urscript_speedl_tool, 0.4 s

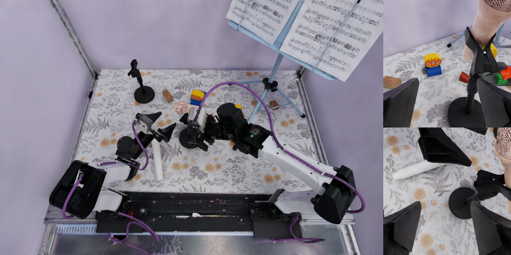R -4 737 401, -85 44 29, 24 -18 95, 66. L -111 777 488, 62 -21 76, 77 -1 -63, 77. Camera 989, -1 87 50, 100 1 0

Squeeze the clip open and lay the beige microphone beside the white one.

speedl(in_tool([0.018, 0.190, -0.052, 0.34, 0.77, -0.68]), a=5) # right
rq_move(59) # right
speedl(in_tool([0.011, 0.094, 0.005, -0.25, 0.02, -0.03]), a=5) # left
rq_move(36) # left
